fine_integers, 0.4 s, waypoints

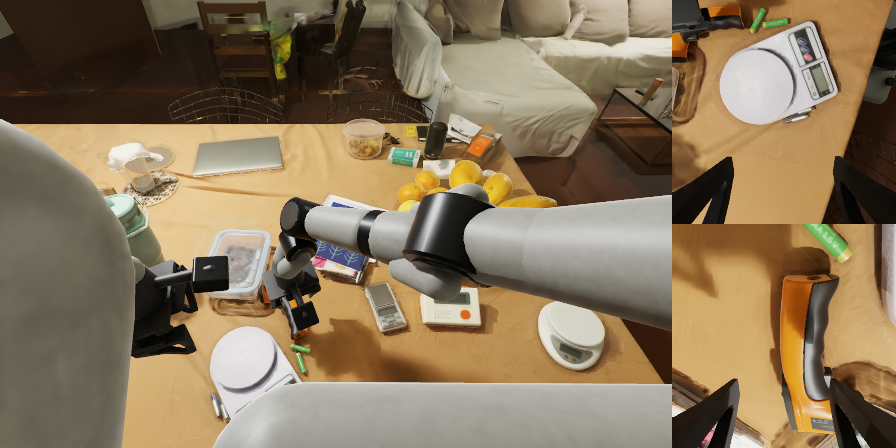R 455 150 73, 9 -3 -100, -39 92 -6, 56. L 291 274 257, 6 -26 -96, -97 -25 0, 63. Base. Camera 63 59 704, 70 1 -71, 1 -100 0
45451,15021,7292,-6159,29937,-741,5647,29079,27405,25737,23416,-18076,3137,6267,0,0,0

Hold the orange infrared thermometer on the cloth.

44132,16280,4605,-6555,30026,-502,5734,29062,27495,25800,23400,-18031,3151,6230,-3,0,-2
